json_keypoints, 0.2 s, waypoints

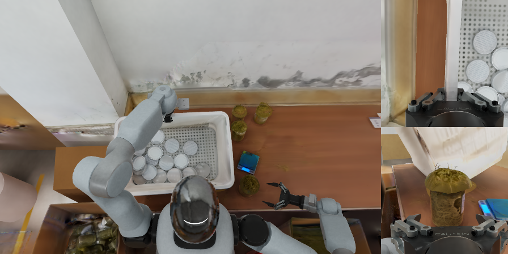R 221 -367 78, 35 87 -34, 93 -37 0, 101. L 504 134 363, 35 7 -93, -93 -9 -36, 17. Camera -104 -5 1273, 52 3 -85, 2 -100 -2
{"right": {"points": [179.0, -471.4, 119.5, 164.7, -344.3, 78.4, 276.7, -389.0, 78.2]}, "left": {"points": [461.8, 125.1, 474.7, 486.7, 131.9, 356.1, 520.9, 135.4, 369.2]}}

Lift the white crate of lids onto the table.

{"right": {"points": [179.6, -471.4, 119.9, 164.8, -344.4, 78.8, 276.9, -388.7, 78.3]}, "left": {"points": [493.1, 130.9, 457.8, 517.3, 136.4, 340.0, 536.4, 138.5, 345.7]}}
